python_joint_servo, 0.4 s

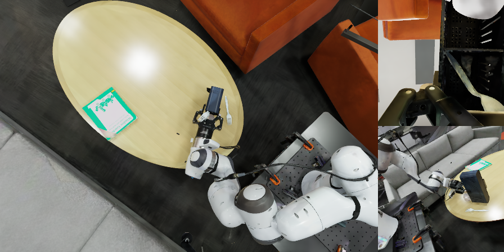R joints 71 89 -40 -96 -42 126 152, 573 40 141, 49 -87 -8, 87 49 0, 70. Camera 355 403 1536, 16 -15 -97, -70 -71 0
arm.servo_j([1.246, 1.549, -0.701, -1.675, -0.728, 2.194, 2.649])
arm.gripper.move(0.070)

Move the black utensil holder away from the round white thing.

arm.servo_j([1.244, 1.589, -0.694, -1.610, -0.715, 2.144, 2.639])
arm.gripper.move(0.030)
